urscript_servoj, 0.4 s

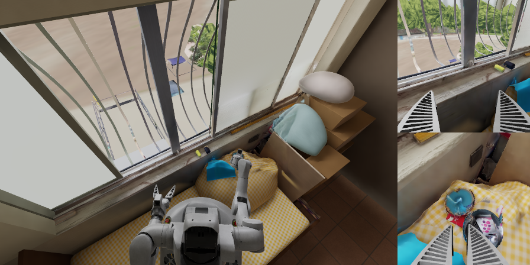R joints -26 0 9 -92 48 -79 -57, 649 -303 385, 50 -20 -84, -36 -93 1, 26. L joints 128 -4 -7 -163 -6 18 -5, 336 258 536, 92 1 -38, 1 -100 1, 119. Camera -104 -6 1675, 64 3 -77, 4 -100 -1
servoj([-0.4482, 0.0023, 0.1583, -1.6121, 0.8316, -1.3739, -1.0000]) # right
rq_move(199) # right
servoj([2.2331, -0.0612, -0.1308, -2.8479, -0.0977, 0.3093, -0.0851]) # left
rq_move(2) # left

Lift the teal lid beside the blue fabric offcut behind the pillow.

servoj([-0.3981, 0.0173, 0.1864, -1.5434, 0.7852, -1.3720, -0.9787]) # right
rq_move(196) # right
